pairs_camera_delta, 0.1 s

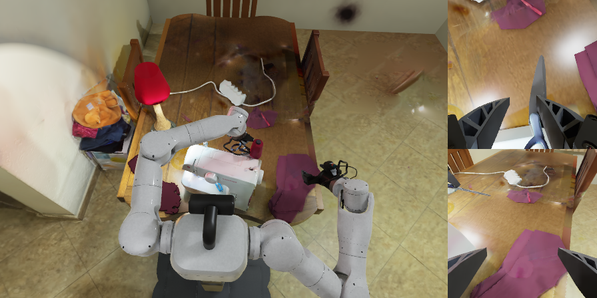R 386 92 1137, -29 -31 90, 94 -26 21, 89. L 76 -46 1262, 13 23 96, 90 39 -22, 45. Camera 1272, 3 -53 -85

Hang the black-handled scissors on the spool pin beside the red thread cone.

L: position x=-3 y=-5 z=-10 grip=+1
